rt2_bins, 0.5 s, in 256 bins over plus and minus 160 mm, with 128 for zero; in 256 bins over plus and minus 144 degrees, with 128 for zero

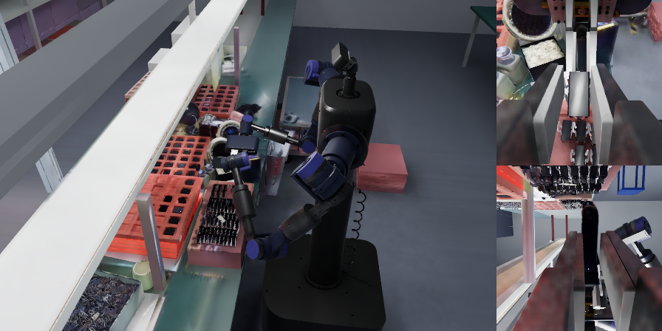R 393 -132 115, 0 96 -26, -100 0 0, 10. L 395 -83 160, 1 -85 -52, -100 -1 -1, 15. Camera 108 1551 1277, 12 -82 -56, -99 -14 0

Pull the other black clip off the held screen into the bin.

0 128 128 129 128 128 128 255 128 129 143 129 128 129 255
